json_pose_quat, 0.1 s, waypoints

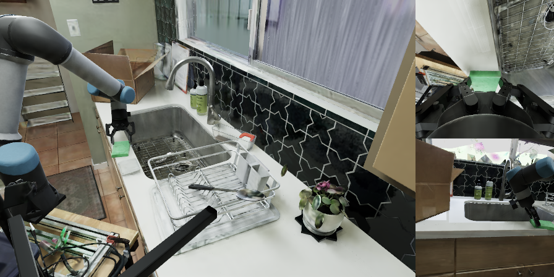R 448 -60 22, -51 -27 -82, 47 -88 -1, 69. Camera -484 -805 703, 82 26 -51, 31 -95 0
{"arm": {"position": [0.448, -0.060, 0.022], "rotation": [0.071, 0.924, 0.232, -0.295], "gripper": 0.069}}

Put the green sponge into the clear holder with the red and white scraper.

{"arm": {"position": [0.449, -0.060, 0.026], "rotation": [0.068, 0.925, 0.234, -0.290], "gripper": 0.029}}
